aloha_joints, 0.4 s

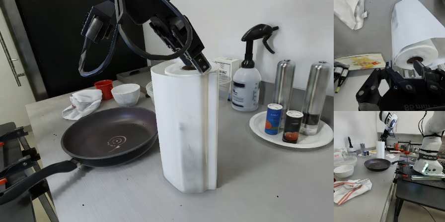R joints 1 13 -37 -126 62 162 -70, 521 -395 293, 53 -18 -83, 33 94 1, 60. Camera 260 -673 390, 50 75 -44, 80 -59 -9
[0.014, 0.232, -0.647, -2.205, 1.079, 2.836, -1.218, 0.68]

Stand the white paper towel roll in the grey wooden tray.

[-0.049, 0.335, -0.574, -2.149, 1.248, 2.839, -1.354, 0.68]
